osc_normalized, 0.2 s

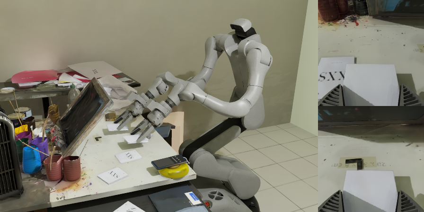R 573 -91 54, 77 -4 -64, -5 -100 0, 84. L 526 118 64, 77 4 -63, 5 -100 0, 84. Base. Camera 972 1638 812, -33 -88 -34, -94 35 0

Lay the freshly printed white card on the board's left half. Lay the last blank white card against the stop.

[0.065, 0.085, -0.012, -0.004, 0.009, 0.022, -0.33, -0.081, 0.063, -0.024, -0.006, 0.011, 0.002, -0.33, 0.000, 0.000, 0.000]
